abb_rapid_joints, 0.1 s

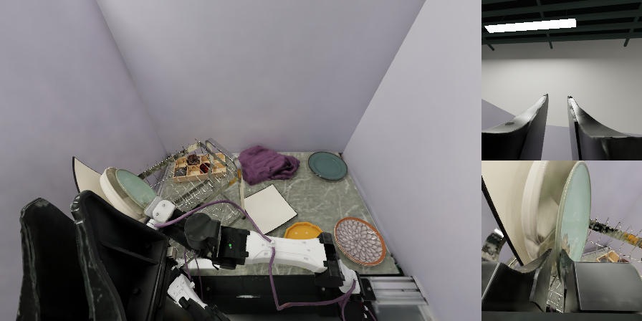R joints 84 126 128 5 20 -16, 128 329 418, 43 89 14, 87 -45 21, 14. L joints 52 37 114 1 1 -44, -54 190 771, 14 14 98, 15 -98 12, 28. Camera -101 72 880, 67 2 -74, 0 -100 -3
T_ROB_R: MoveAbsJ [83.9,125.6,128.2,5.1,19.7,-15.5], vmax, fine, tool0;
T_ROB_R: g_MoveTo 14.2;
T_ROB_L: MoveAbsJ [51.8,36.9,113.6,1.3,1.0,-44.0], vmax, fine, tool0;
T_ROB_L: g_MoveTo 28.0;

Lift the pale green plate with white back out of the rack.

T_ROB_R: MoveAbsJ [84.6,125.2,128.9,3.8,19.8,-15.9], vmax, fine, tool0;
T_ROB_R: g_MoveTo 12.9;
T_ROB_L: g_MoveTo 27.6;
